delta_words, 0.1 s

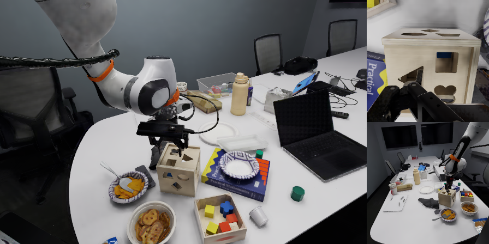R -71 472 540, 1 100 0, -98 1 22, 71. Camera 644, -3 53 85, 100 5 0

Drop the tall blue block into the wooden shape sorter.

R left 3 up 48 near 4 tipaway 0 open 16
